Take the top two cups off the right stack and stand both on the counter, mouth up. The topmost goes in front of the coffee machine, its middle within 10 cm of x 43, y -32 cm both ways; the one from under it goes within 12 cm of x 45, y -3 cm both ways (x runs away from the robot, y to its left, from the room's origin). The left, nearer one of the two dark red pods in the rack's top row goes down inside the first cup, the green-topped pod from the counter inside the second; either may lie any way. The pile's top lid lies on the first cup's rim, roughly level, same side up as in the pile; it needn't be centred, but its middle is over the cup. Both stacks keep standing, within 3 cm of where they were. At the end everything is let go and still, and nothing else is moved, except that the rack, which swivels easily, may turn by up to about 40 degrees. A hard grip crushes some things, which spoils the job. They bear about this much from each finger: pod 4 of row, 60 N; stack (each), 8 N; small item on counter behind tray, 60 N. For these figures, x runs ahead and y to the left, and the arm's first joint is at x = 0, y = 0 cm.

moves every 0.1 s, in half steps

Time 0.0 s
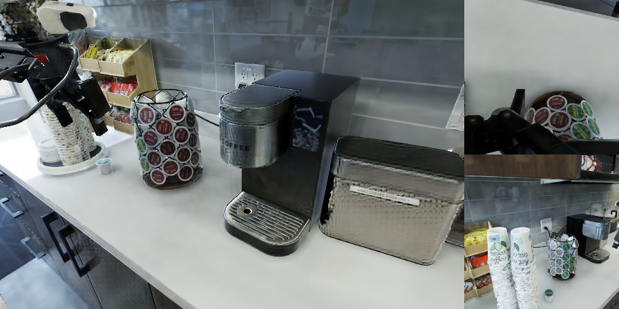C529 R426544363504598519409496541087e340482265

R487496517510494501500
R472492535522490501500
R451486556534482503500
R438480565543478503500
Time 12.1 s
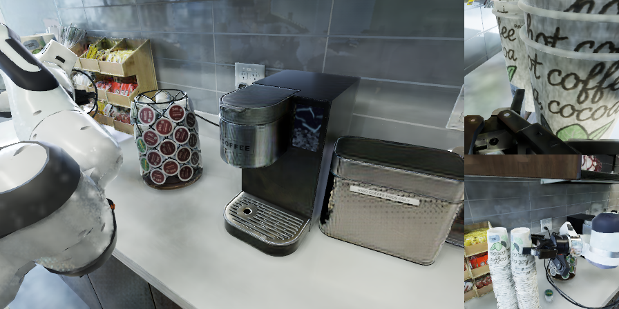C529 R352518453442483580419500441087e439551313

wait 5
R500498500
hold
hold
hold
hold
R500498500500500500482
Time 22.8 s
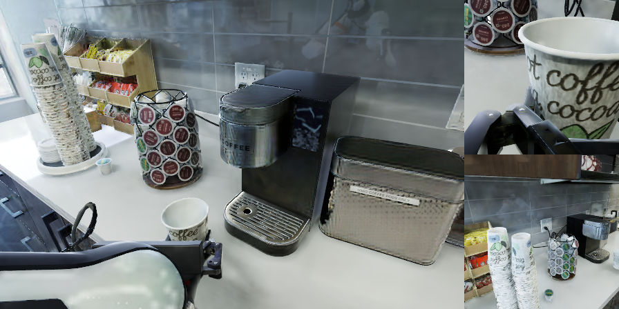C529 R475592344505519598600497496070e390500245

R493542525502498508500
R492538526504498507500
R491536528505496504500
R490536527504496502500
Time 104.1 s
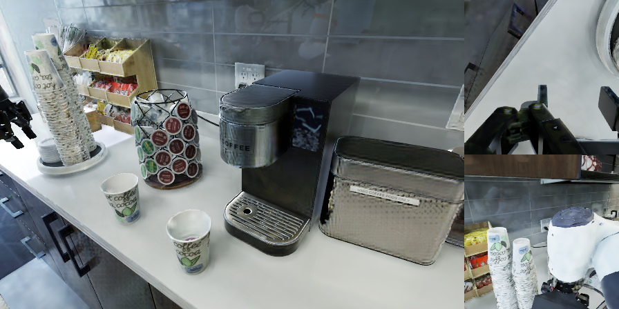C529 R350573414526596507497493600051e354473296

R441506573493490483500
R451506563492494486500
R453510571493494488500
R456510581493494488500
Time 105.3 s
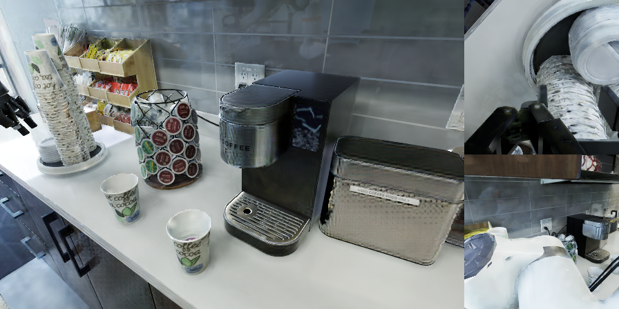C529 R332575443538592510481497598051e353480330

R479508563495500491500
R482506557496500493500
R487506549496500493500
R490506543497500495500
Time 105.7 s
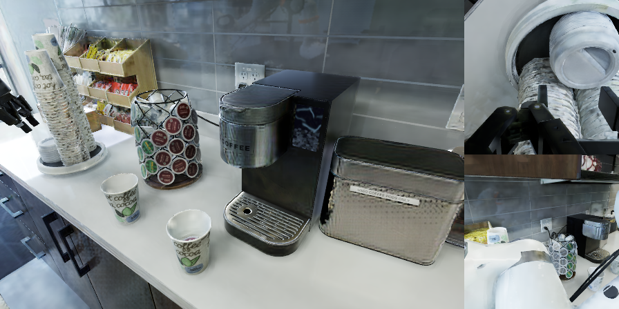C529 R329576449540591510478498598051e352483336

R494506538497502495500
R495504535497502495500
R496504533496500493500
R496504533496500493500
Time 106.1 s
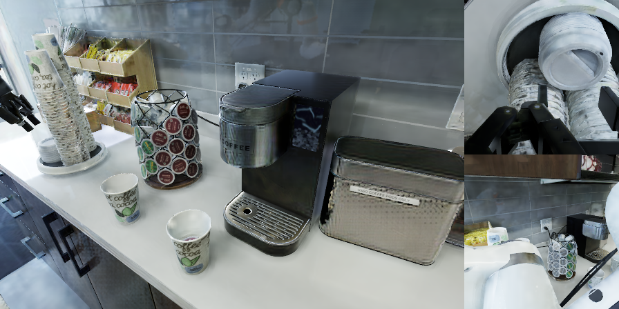C529 R328576452541591511478499597051e351485340

R499504526497500495500
R501504522
R506504518
R506502515497502495500
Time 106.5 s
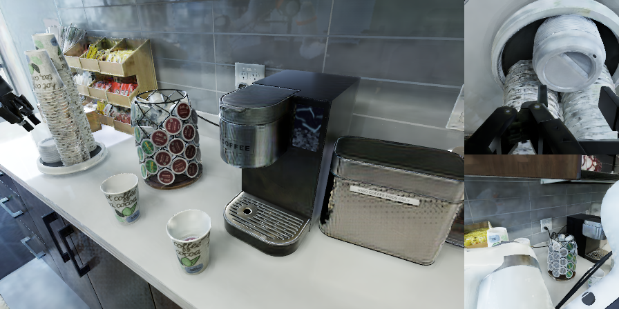C529 R327577454541591511477499597051e351487342

R507502512497502495500
R507502512497502495500
R504504511
R501504509
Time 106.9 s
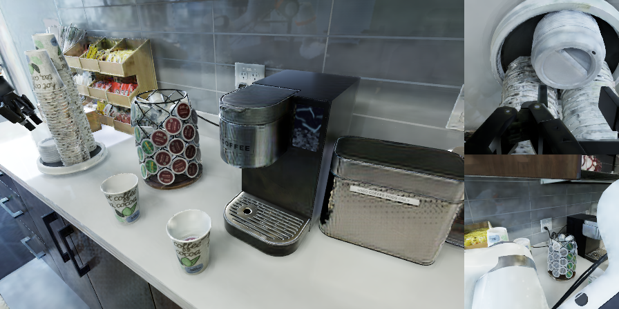C529 R328577455542590510478500598051e351488343

R499502505
hold
hold
R501496497
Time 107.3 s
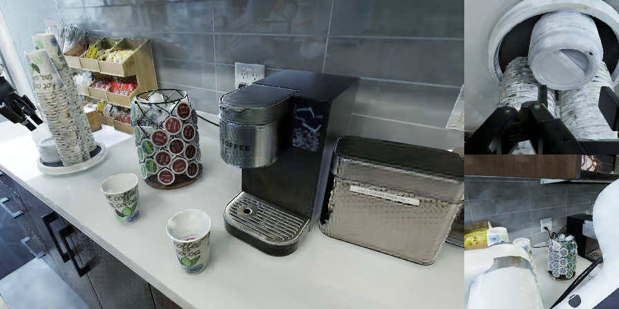C529 R328577456543590509478501598051e351489344

R501498497
R502498496
R502498496
R502498496
R502498496
R502498496
R511518498500500500536
R522538501500502500536
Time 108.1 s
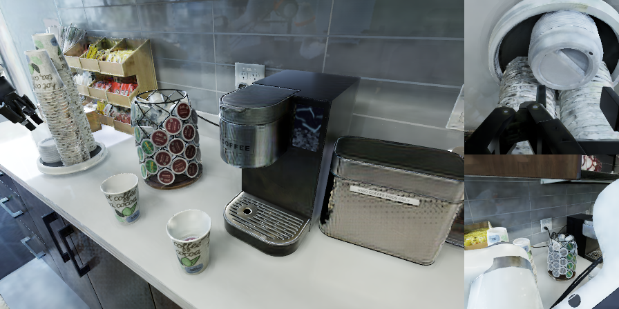C529 R328577455543590509478501598058e351489345

R531556505500502500534
R533568509503502501524
R523558512504502502515
R516554512504500502506
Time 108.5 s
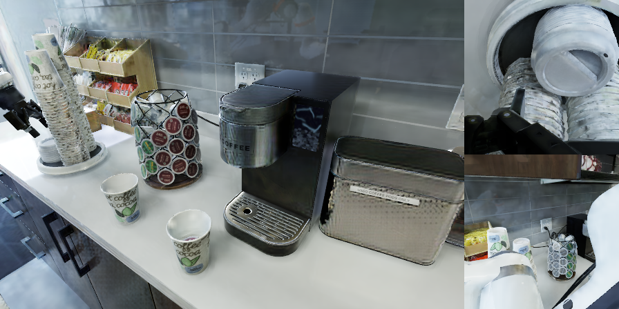C529 R333585456544589507480502598087e351490346

R510546510
R508542509
R508538509
R505534509
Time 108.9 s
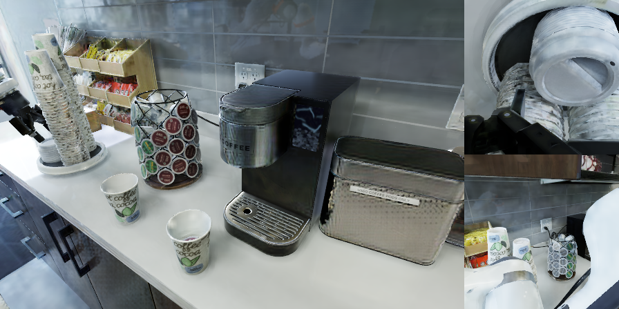C529 R335589456545589507480502598087e352491347

R502532508
R502532508
R501534506
R501534506
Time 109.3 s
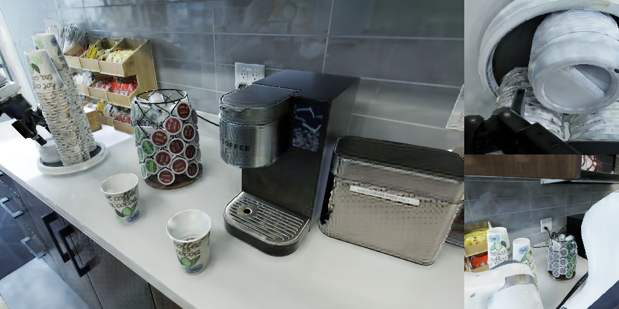C529 R335592456545589507480502598087e352491348

R500528507
R500522507
R498516508
R497514506
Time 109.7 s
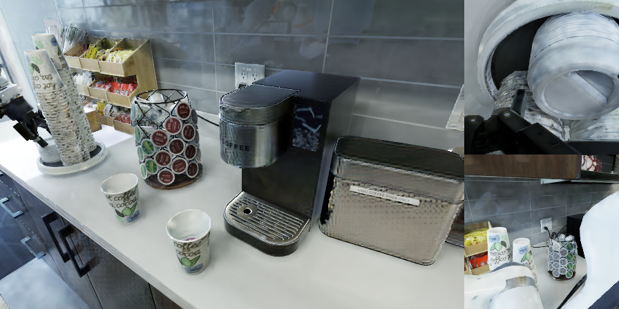C529 R336593456545589507480502598087e352492348

R497514506
R497514506
R500512504
R501508502
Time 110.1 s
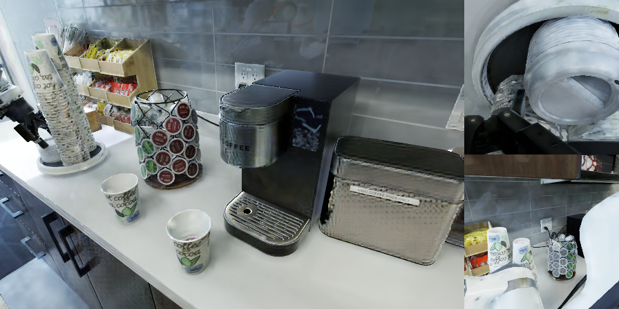C529 R335595457544590509480500598087e352492349

R501504502
hold
hold
hold
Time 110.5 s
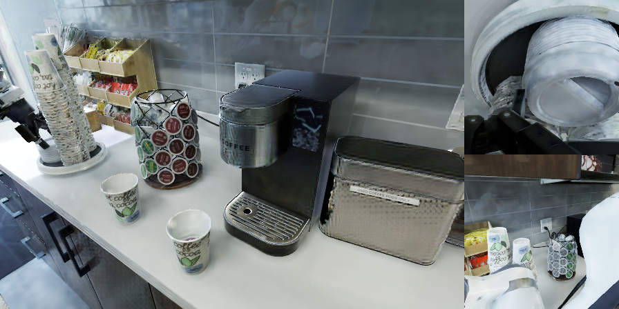C529 R335595457543590509480500598087e352492349

R500498500500502500460
R500498500500502500460
R500498500500500500460
R500500500498500501460
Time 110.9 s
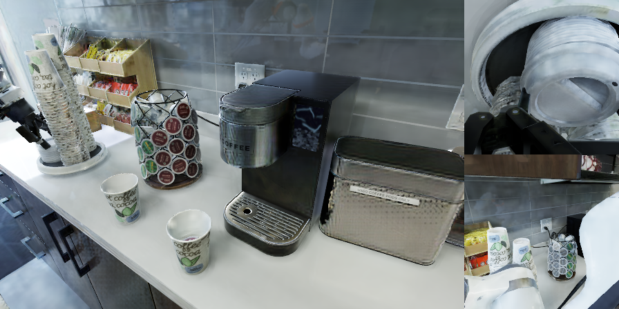C529 R335595457543590509480500598078e352492349

R500500500498500501460
R500500500498500501460
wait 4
R497480499
R495460499
R488444495
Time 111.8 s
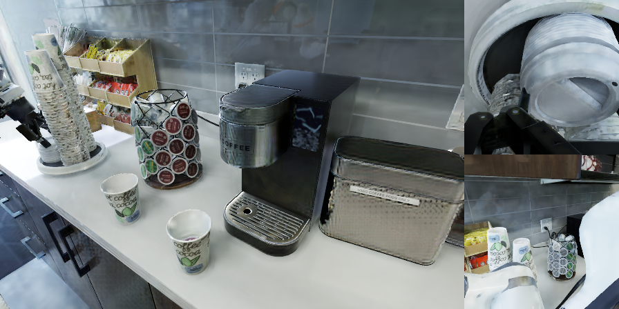C529 R335593458543590509480499598078e352492348

R482432489
R465424483
R450418478
R449414448491496505490
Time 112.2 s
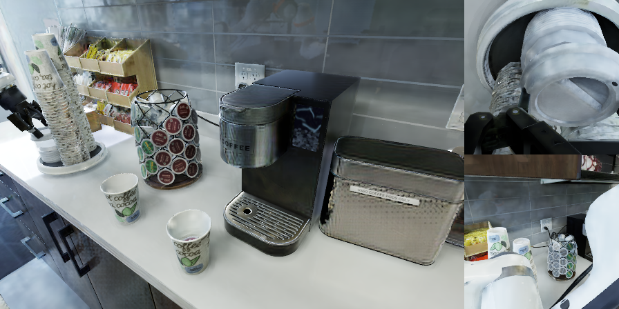C529 R331584457542590509480499598078e351489345

R452412421488494511490
R484428403484492516490
R513448391482490517490
R535468385482490517490
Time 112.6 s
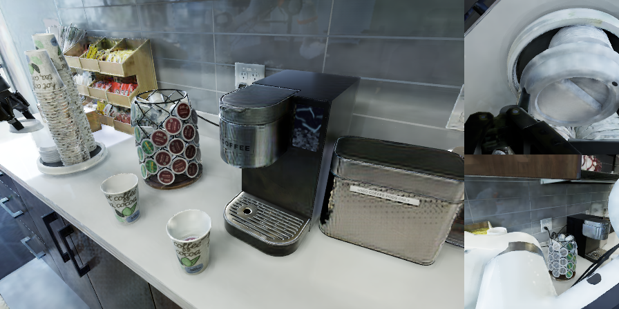C529 R326574447533594504477504597078e352484337

R537484407486492512490
R541490412491492512490
R544496412493492511490
R552498406492490514490
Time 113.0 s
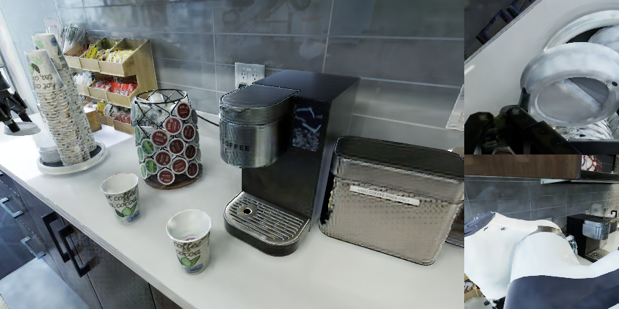C529 R332572436527596498474509596078e354479327

R544496424494492510490
R552496426498492508490
R558496425500492507490
R567498420498490508490
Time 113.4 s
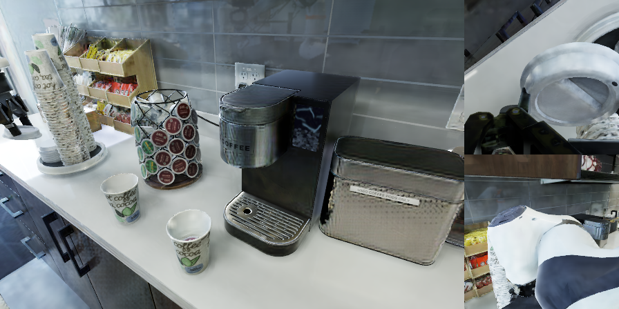C529 R340572427523597496470511595078e355476318

R554498434500492507490
R557498435500494504490
R562500435502492503490
R570502430502492503490
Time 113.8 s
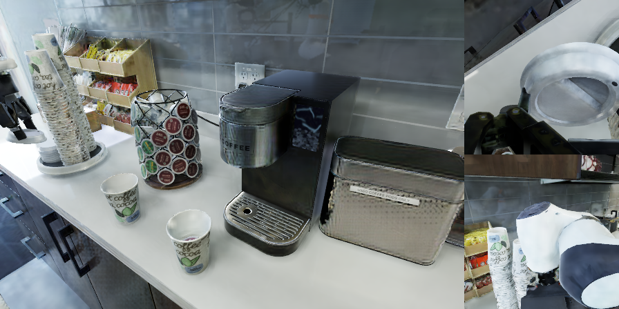C529 R349571419522598495467512594078e355474309

R554502441502494503490
R558502441504494502490
R563502441504492502490
R571504436504492502490
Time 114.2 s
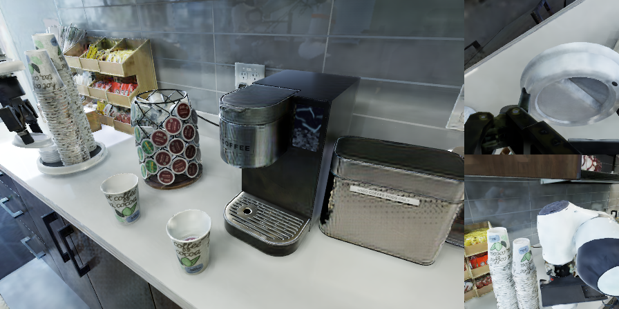C529 R359572413521598495464512593078e356473300

R557502446504494502490
R559502445505496501490
R563502445505496501490
R574504441504494500490
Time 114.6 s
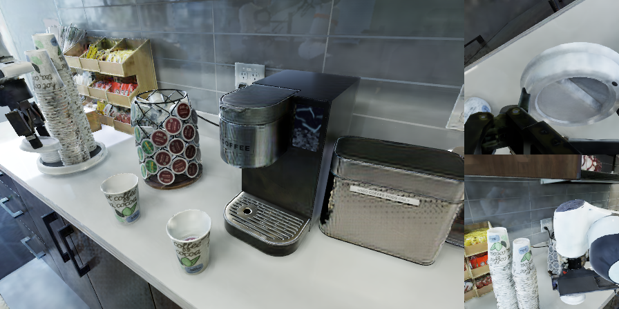C529 R368572406521598496463511592078e356473293

R560504452504496500490e486506439
R562504451505496497490e483508438
R565504449507496496490
R574504444507496496490
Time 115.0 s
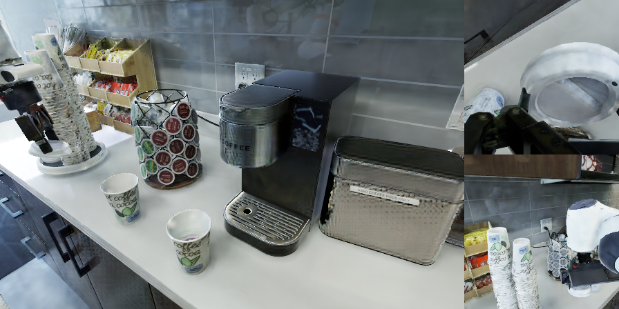C529 R378572400521598498462510592078e355473287

R561502453507496496490
R566502450506496494490
R571502450507496492490
R581504444507496492490
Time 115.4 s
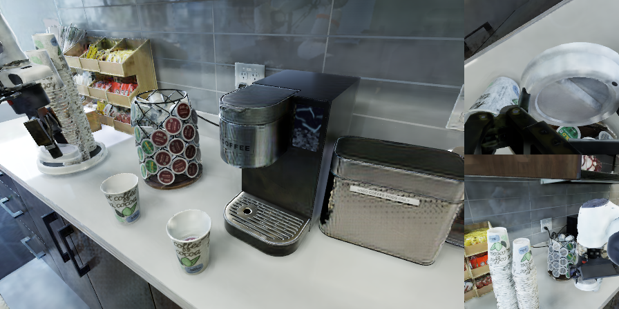C529 R388572394522597499462509592078e353474281

R564504454506496494490
R565504453506496494490
R570504453507496492490
R578506448507498492490
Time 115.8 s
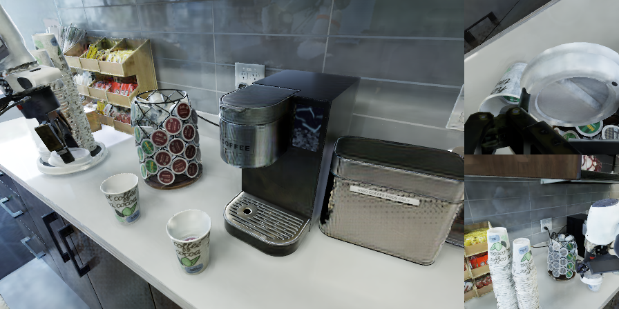C529 R399572389525597501462508592078e352476276

R561506458506498494490
R562504455506498494490
R568504454507496492490
R578506448507496492490
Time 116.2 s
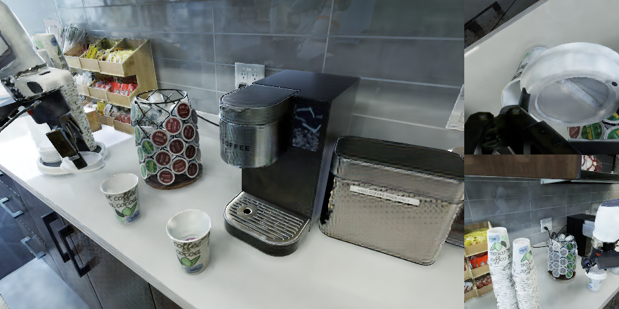C529 R409573383527596503463507593078e351477273

R561506458505498493490
R560506456506498494490
R565504456505498493490
R576506452507498492490
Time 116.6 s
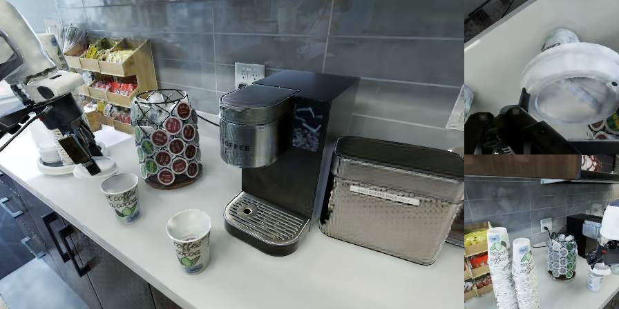C529 R420573377529596505464506593078e350478270

R558506460505498493490
R559506459506498494490
R562506460505496493490
R574506453507498492490
